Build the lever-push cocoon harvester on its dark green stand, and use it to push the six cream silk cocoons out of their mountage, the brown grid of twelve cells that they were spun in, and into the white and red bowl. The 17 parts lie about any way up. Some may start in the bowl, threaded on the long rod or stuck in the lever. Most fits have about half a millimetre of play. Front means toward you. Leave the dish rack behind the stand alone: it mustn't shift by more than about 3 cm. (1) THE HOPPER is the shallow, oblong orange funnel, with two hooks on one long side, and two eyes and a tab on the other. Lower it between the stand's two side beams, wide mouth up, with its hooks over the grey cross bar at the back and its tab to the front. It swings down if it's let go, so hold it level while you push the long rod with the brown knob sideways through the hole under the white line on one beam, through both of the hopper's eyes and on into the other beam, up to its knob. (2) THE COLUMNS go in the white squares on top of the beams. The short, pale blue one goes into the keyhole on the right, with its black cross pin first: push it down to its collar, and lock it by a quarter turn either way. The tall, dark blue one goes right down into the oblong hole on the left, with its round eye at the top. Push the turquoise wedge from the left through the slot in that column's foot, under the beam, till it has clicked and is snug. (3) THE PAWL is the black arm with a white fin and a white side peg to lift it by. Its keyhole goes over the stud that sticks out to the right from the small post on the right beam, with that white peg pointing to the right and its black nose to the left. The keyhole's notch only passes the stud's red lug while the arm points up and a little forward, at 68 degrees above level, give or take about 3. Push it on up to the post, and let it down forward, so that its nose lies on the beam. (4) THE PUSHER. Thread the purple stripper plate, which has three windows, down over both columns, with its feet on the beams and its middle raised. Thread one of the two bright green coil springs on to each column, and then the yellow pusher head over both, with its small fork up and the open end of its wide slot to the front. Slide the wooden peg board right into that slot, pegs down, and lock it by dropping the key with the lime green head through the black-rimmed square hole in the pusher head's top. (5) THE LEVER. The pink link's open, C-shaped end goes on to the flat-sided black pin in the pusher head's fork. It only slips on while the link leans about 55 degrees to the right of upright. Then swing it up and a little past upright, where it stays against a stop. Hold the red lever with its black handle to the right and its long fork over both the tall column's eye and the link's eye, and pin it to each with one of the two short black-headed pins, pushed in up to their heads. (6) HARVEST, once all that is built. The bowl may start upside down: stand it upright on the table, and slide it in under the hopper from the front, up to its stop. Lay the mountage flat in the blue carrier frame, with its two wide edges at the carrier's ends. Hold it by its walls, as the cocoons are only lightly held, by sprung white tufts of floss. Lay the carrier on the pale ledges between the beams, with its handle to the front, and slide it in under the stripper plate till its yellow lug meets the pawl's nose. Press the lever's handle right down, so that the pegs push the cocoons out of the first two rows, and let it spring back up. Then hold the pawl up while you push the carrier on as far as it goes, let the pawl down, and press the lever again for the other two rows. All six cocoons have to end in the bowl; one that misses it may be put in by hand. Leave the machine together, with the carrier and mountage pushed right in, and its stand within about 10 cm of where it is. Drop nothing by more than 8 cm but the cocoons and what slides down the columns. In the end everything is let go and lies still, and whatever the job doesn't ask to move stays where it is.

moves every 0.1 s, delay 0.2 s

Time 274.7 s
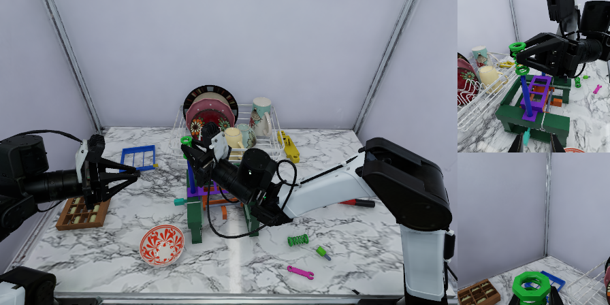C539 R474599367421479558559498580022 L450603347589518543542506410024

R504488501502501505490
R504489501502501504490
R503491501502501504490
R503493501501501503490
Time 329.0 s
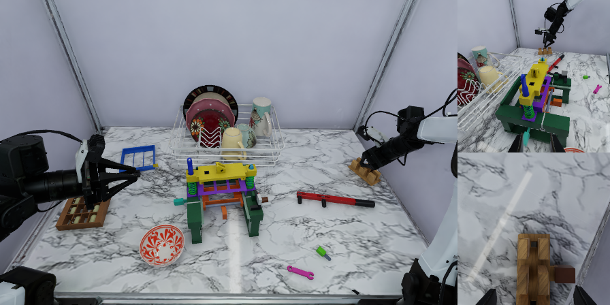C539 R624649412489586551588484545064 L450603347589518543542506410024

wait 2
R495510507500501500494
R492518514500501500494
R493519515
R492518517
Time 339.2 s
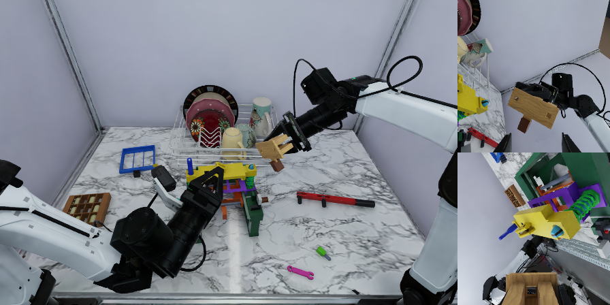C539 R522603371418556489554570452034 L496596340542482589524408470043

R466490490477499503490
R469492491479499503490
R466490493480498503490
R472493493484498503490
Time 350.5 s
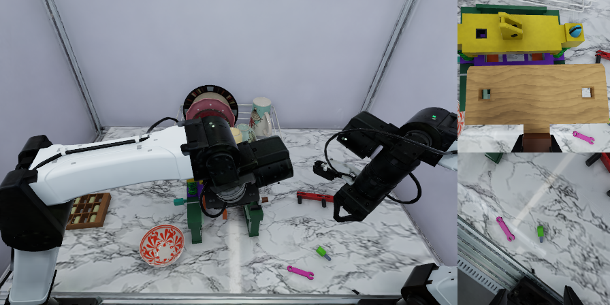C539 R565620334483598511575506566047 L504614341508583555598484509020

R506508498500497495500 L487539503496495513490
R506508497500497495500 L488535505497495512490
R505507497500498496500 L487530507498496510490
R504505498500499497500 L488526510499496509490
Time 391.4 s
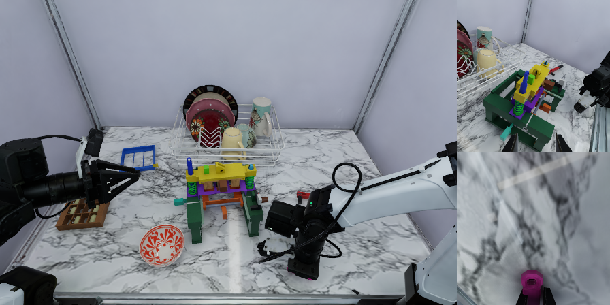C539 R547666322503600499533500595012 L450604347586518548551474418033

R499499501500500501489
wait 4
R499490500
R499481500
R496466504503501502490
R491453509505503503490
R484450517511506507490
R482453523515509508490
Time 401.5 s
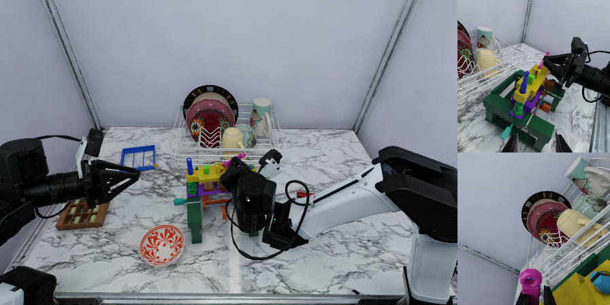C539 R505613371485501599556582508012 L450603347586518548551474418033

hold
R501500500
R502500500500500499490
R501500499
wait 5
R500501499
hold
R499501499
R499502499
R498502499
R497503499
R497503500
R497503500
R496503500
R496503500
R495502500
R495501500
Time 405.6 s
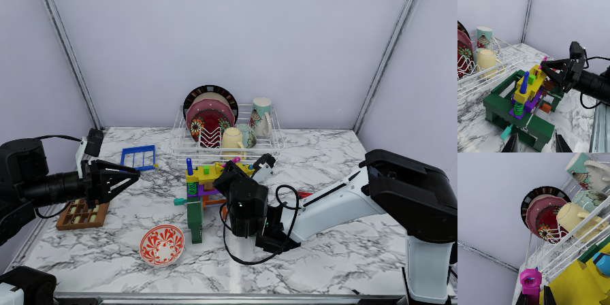C539 R502616370485501599557582508012 L450603347586518548551474418033

R498498500501500493490
R497497500502500486490
R496496500502500481490
R496495499503500478490
R496495499503500476490
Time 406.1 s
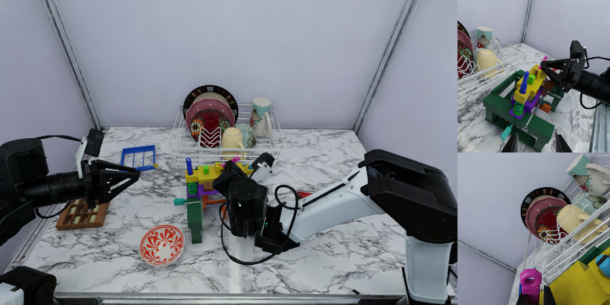C539 R502615370485500599561579509012 L450603347586518548551474418033

R496495499503500475490
R495495499503499475490
R495496500503499475490
R494496500503499475490
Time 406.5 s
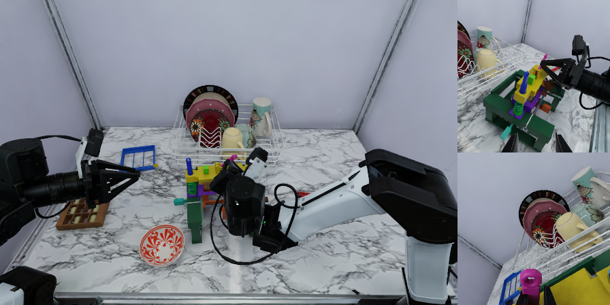C539 R501614370486501599576564510012 L450603347586518548551474418033

R494496500503500475490
R494496499503500475490
R494496499503500475490
R494497499503499475490
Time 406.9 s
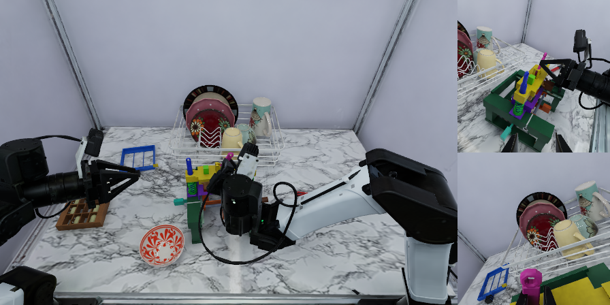C539 R499613370486501599588545512012 L450603347586518548551474418033

R494497499503499476490
R493497499503499476490
R493498499503499476490
R493498499503500476490
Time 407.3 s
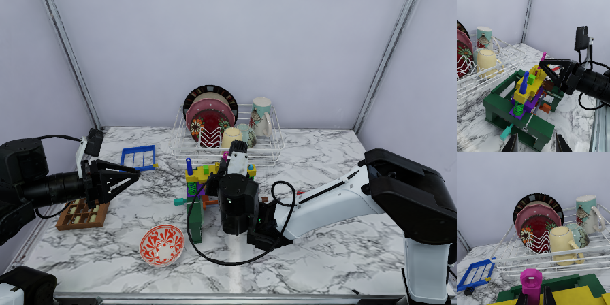C539 R498613370486501599596523513012 L450603347586518548551474418033

R493498499503499476490
R493499499503499476490
R493499499503499476490
R494499499503499482490
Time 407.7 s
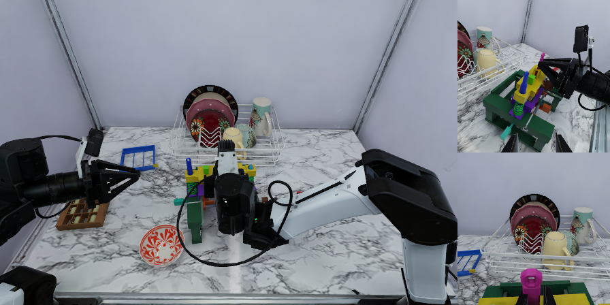C539 R496612370487501599599501513012 L450603347586518548551474418033

R496499499502499489490
R498499499501499495490
R498499500
hold
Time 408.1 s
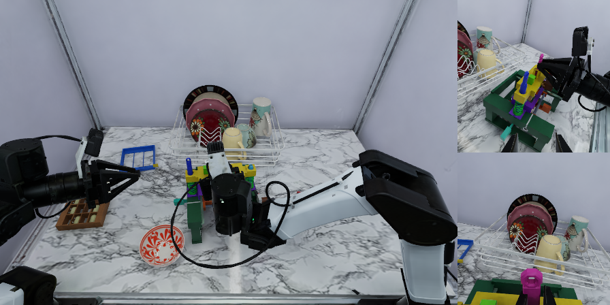C539 R495612369487501599598484513012 L450603347586518548551474418033

hold
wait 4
R499499500500499500526
R499499500500499500526
R499499500500499500523
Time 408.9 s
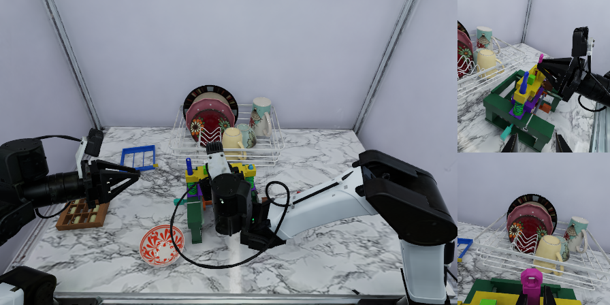C539 R495612369487501599598483513014 L450603347586518548551474418033

R502498501
R503498501
R504498501
R503498501
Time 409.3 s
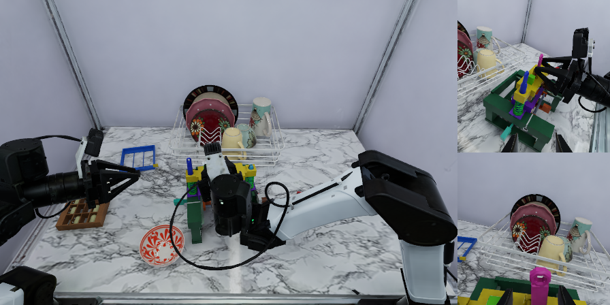C539 R493613369484502599597482516037 L450603347586518548551474418033

R503498501
R503498501
R504499491
R506499480500502501500
R514494470500502499500
R524488464500502498500
R538479479500503495500
R547471498500504493500
R551472512499504489500
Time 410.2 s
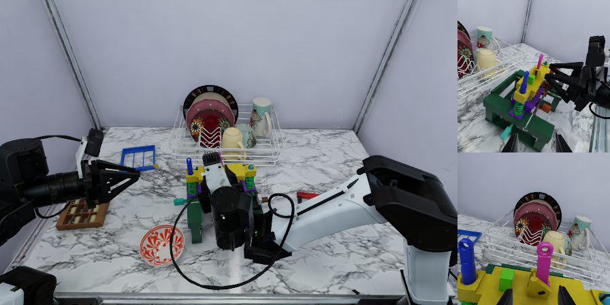C539 R495613360482502598596480518037 L450603347586518548551474418033

R539485512499503489500
R538496517497501483500
R536505518496498478500
R533509517496497477500
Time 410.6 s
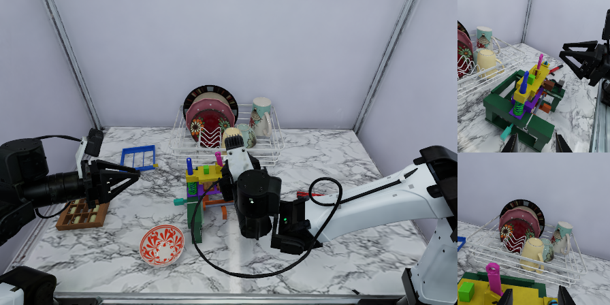C539 R507602362486502599596477514037 L450603347586518548551474418033

R536509520495497476500
R534512521494495475500
R536520522492494471500
R538524524490494470500
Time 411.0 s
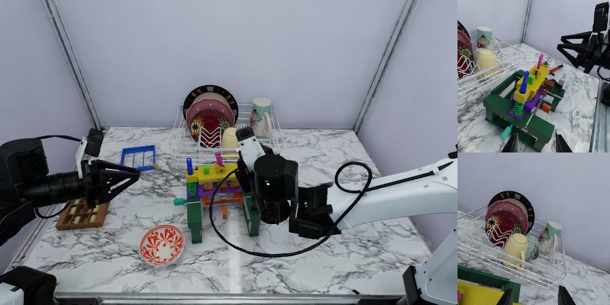C539 R516601367486508599591461516037 L450603347586518548551474418033

R535528521489493470500
R533532519487492470500
R533537516486491470500
R534538515484490471500
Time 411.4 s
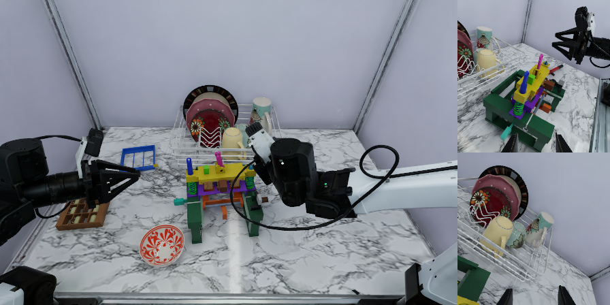C539 R527604376486518597578442522037 L450603347586518548551474418033

R535540512483490473500
R535540511482489475500
R535541508481489477500
R536541505480488478500
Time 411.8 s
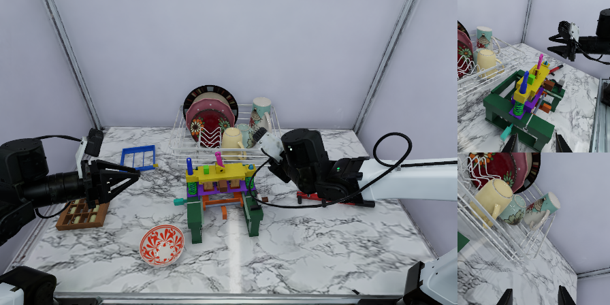C539 R538614383487537592557427537037 L450603347586518548551474418033

R536540502478487480500
R536538500478487482500
R536536497477486486500
R534533496476486488500
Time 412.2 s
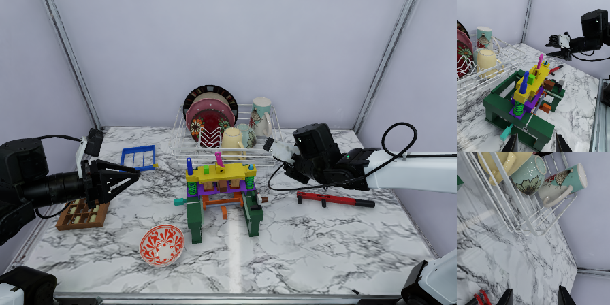C539 R549624386490555583541426554037 L450603347586518548551474418033

R521521495483489493500
R520521493482488495500
R522527491479488496500
R528532488475487498500
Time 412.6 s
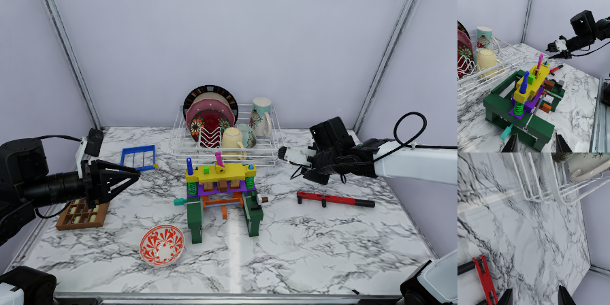C539 R560632387491571570528434570037 L450603347586518548551474418033

R535533488473487500500
R531531482473486504500
R527528479473485508500
R523524477474485512500
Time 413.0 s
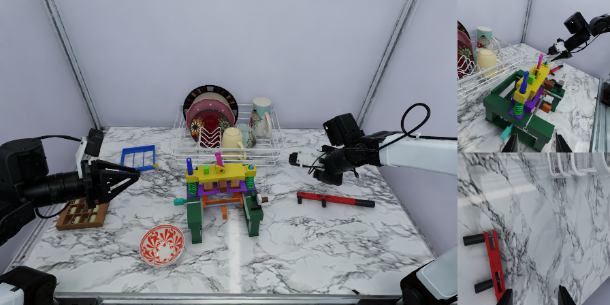C539 R572640386487586550520453586037 L450603347586518548551474418033

R520521476475486516500
R517516476478487520500
R515512477480489524500
R513508480483491527500
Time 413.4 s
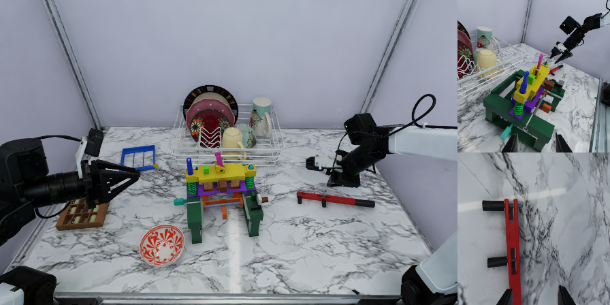C539 R581646383476592531517472595037 L450603347586518548551474418033

R510505483487493527500
R503503485490494524500
R499502488493495520500
R497501491495497517500
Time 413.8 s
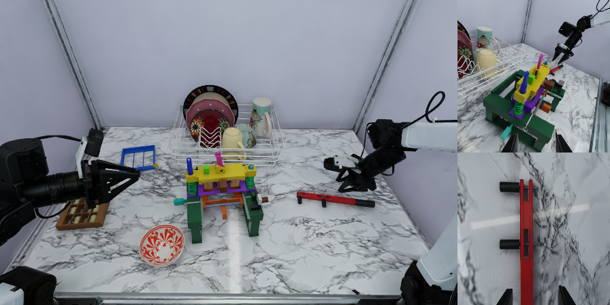C539 R589649381458589517517489598037 L450603347586518548551474418033

R497501494497498516500
R499502494497499515500
R501502495497500514500
R501502496497500513500
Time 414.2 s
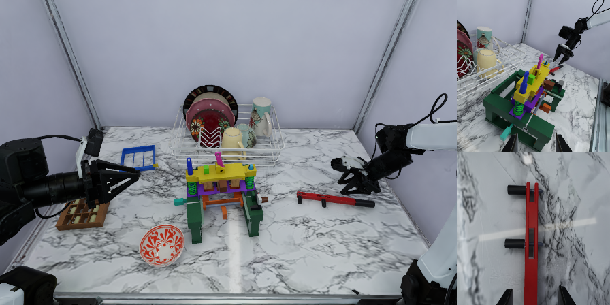C539 R591651380446583514516494599037 L450603347586518548551474418033

R500501496497500512500
R498499495497500510500
R495498494497500509500
R494497494497500507500
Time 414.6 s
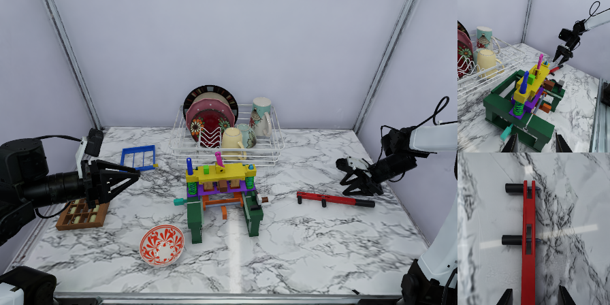C539 R593652381441579514516495599037 L450603347586518548551474418033

R495497494496500507500
R495498494496501506500
R496498494497501505500
R497499495498501504500
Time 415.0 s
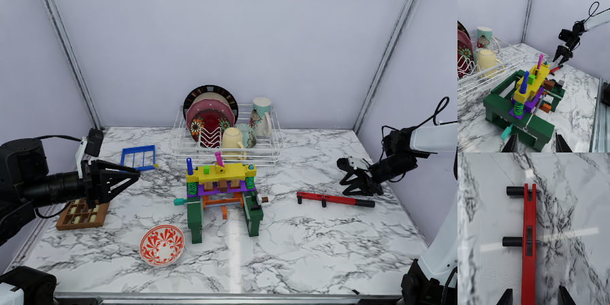C539 R592652381439578513516496599037 L450603347586518548551474418033

R498500496
R499501496
R500502497
R500503497
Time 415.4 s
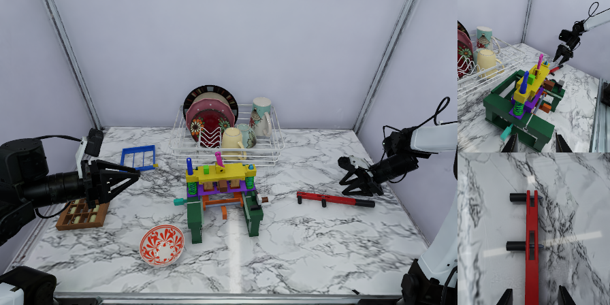C539 R592651380436575513517498599037 L450603347586518548551474418033

R500503497
R500503497
R500502498
hold
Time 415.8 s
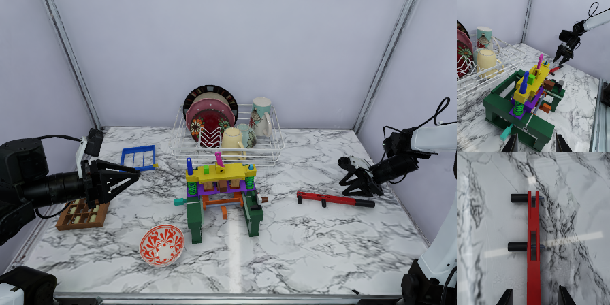C539 R591651379435575512517499599037 L450603347586518548551474418033

hold
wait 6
R502510503
R503518504501501499500
R503520504
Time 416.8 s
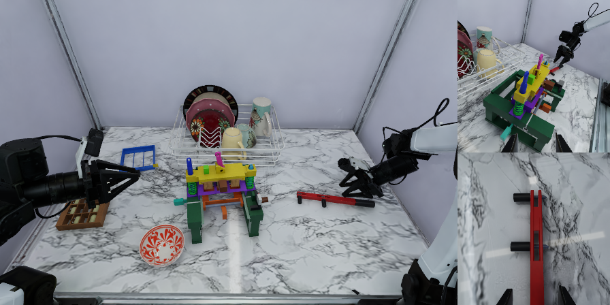C539 R591652379435575512517499599037 L450603347586518548551474418033

R503523503
R503521504
R503518504
R502517503
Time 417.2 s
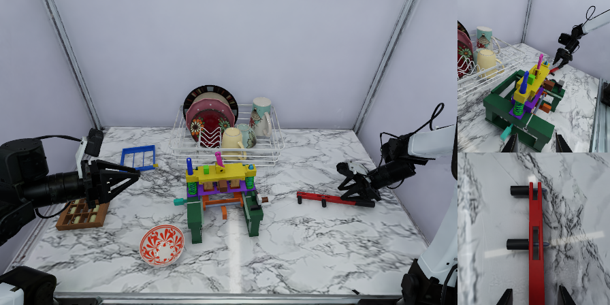C539 R592657379435575512517499599037 L450603347586518548551474418033

R502515503
R502514502
R501512501
R501512501
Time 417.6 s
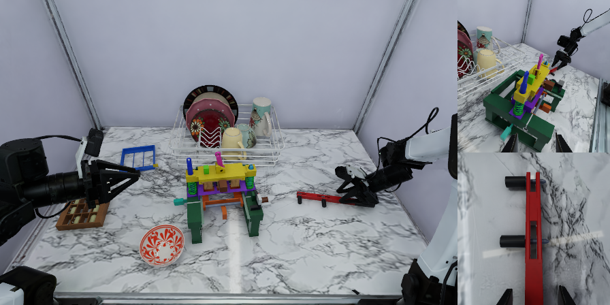C539 R592661380435575513517498598037 L450603347586518548551474418033

R501512501
R501512500
R501509500
R501507500
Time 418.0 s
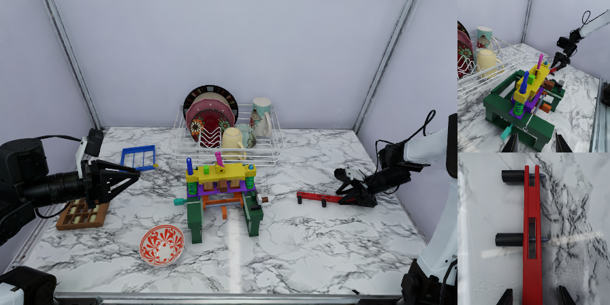C539 R592663380436575513517497598037 L450603347586518548551474418033

R501505500
R501505500
R501505500
R501504499
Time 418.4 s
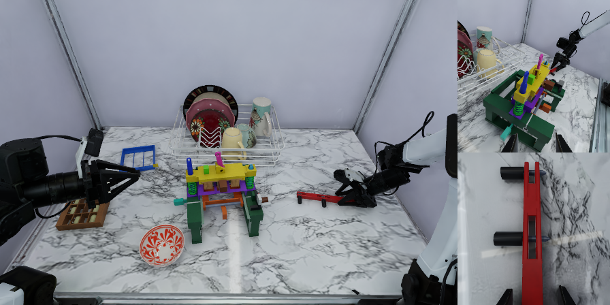C539 R592664380436575513517497598037 L450603347586518548551474418033

R501502500
hold
hold
R501500500500501500463
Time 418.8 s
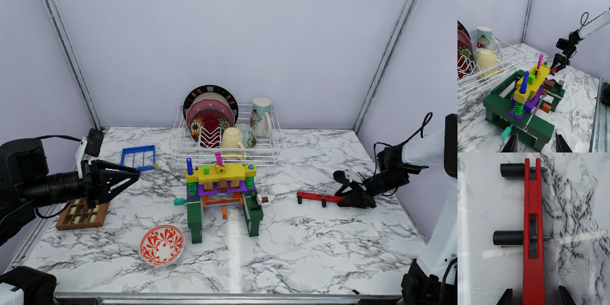C539 R592665380435575513517498598037 L450603347586518548551474418033

R501500501500500500463
R501500501500500500479
R500500500500500500485
R500500501500500500485
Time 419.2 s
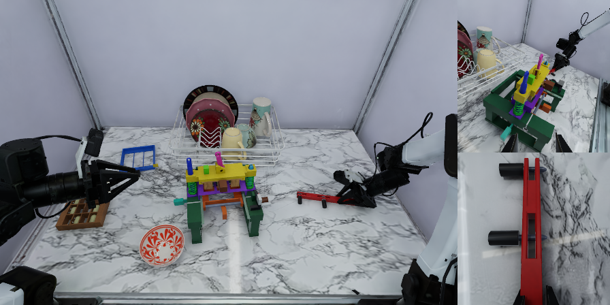C539 R592665380435575513518498598016 L450603347586518548551474418033

R500500501500500500485
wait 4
R501491501 L503484505497498499500
R500483501 L506469510494496499500
R498465502499500500490 L510449517489492498500
R495448503497499501490 L512437522487489498500
R486431508496497501490 L513440525482485498500
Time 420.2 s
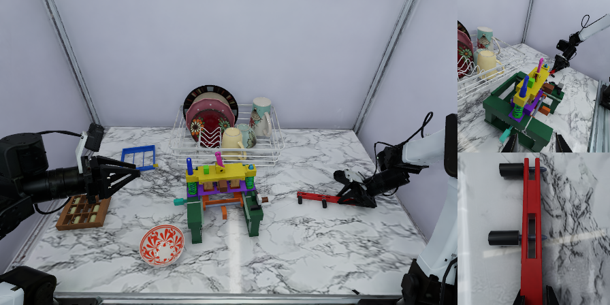C539 R592664380436576512518499598016 L451599348585519549552471419033

R478421510494496501490 L512448527479481498500
R469426504492495502490 L511465525478480499500
R464436494490496502490 L509478522480480499500
R465446487488497503490 L506486520481480499500
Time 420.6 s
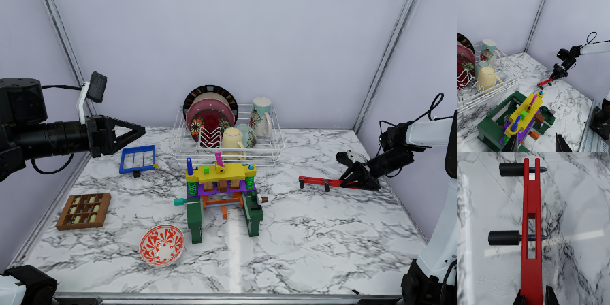C539 R590646388436576510515500599016 L458575356581522554558459430033

R475461485490499502490 L500493513487484500500
R474460488494499502490 L502491512489484498500
R471460488495498502490 L505493512490484498500
R466453490497497501490 L511491513490483497500
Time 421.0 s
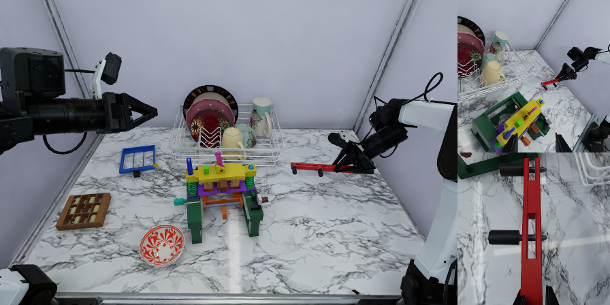C539 R583636387435576502512507599016 L462572360574530560566449444033

R472459492 L507491512493486498500
R471460490 L506495511494484497500
R470461487499499502490 L506496511494483496500
R464453488500498502490 L513497510493482495500
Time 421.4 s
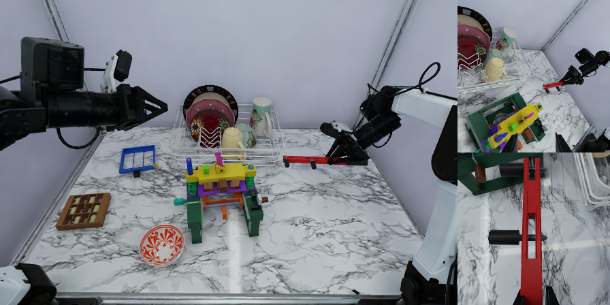C539 R575628387435576498509510599016 L466572363568535564570444457033

R470458490502498502490 L508495510495485496500
R469457488502498502490 L507499510496483495500
R469459486501499502490 L508501508497482495500
R462454485501498502490 L515503506497481493500
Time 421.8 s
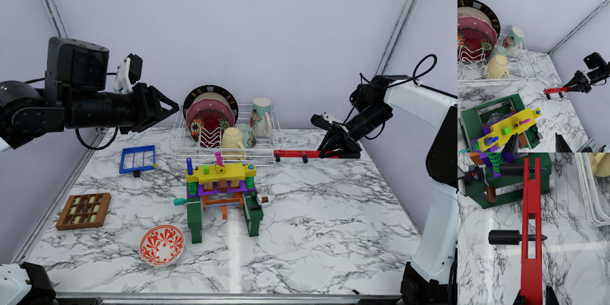C539 R567621386436576495506511599016 L471574365560539570574439471033

R469460486501498502490 L511500507499484494500
R469462485502498501490 L510500508500482492500
R469465484502498501490 L510500506502481491500
R462462484503498501490 L516505502502480489500
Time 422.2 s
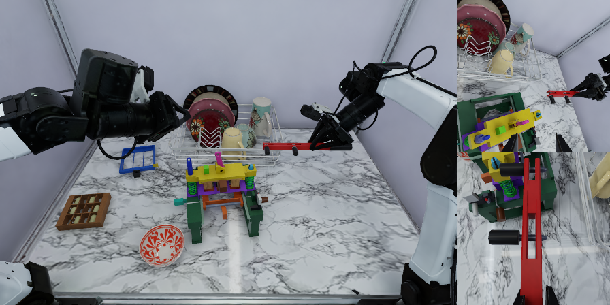C539 R558613385436576495504510599016 L477578365553542573575437482033

R468468486503498502490 L512506502501484492500
R468470486503498502490 L509514502501482492500
R469472486503499501490 L508517499502481492500
R462467486504498501490 L512522494503480490500
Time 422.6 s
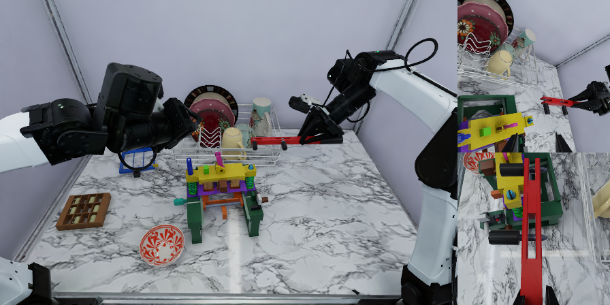C539 R549606382436577494500508600016 L483580364547539579572431491033

R468473486503498501490 L510517496502484493500
R467478486502498501490 L506517496503483491500
R468484487501499500490 L504515494505482489500
R460481488503498500490 L506520488506481488500
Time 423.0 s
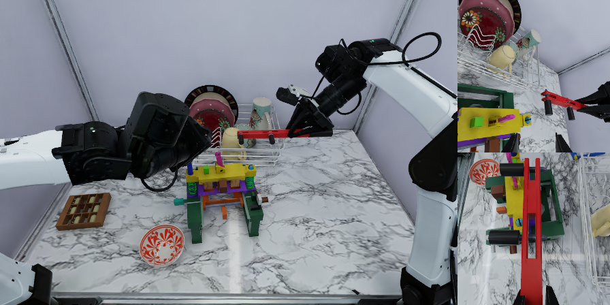C539 R539598379436576495497504600016 L489587360540536584568427499033

R452480484504496501490 L509525481506482488500
R451483483504495501490 L506525480507481487500
R462488486503497501490 L500518485507482487500
R467495489502497501490 L495507493506485490500
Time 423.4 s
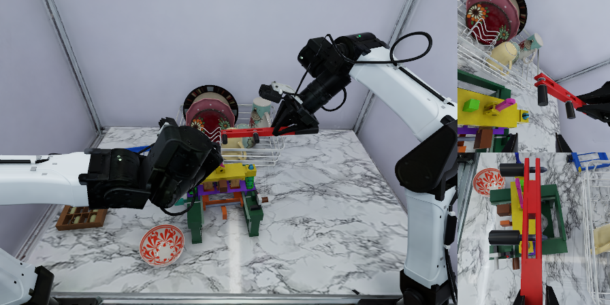C539 R527595376436577495494501600016 L493594355533531589561421504033

R470499490501498501490 L491499501505488493500
R471502492502497501490 L489496504504491496500
R471503493503497502490 L490498503503493499500
R474502495504497503490 L491500502503495501500
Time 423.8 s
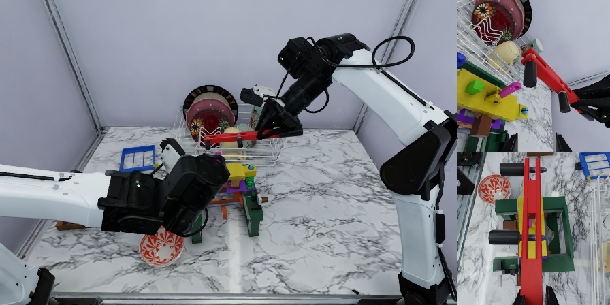C539 R518596372438578492490502599016 L495597352527525593553415507033

R477501498504498504490 L492502502502496502500
R482501499503499503490 L493502501502497502500
R483500499503499503490 L496502500
R484500498503499503490 L497501500
